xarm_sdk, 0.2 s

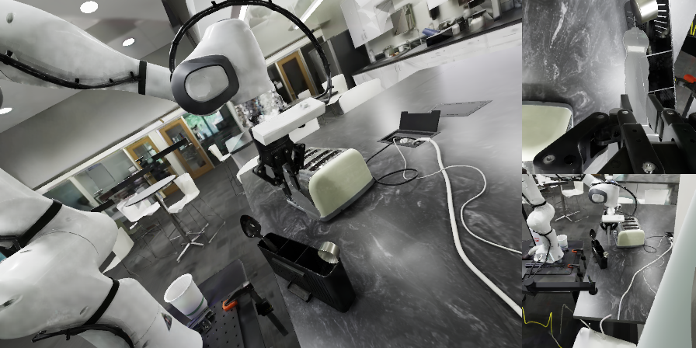R 433 23 260, -7 7 -99, -99 -15 6, 22. Camera 326 -429 473, 13 94 -30, 84 -27 -48
arm.set_servo_cartesian([432.7, 23.2, 259.5, 176.3, 4.7, -81.7])
arm.set_gripper_position(209)

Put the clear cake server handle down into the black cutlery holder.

arm.set_servo_cartesian([383.4, 46.0, 264.3, 176.9, 15.1, -75.7])
arm.set_gripper_position(0)
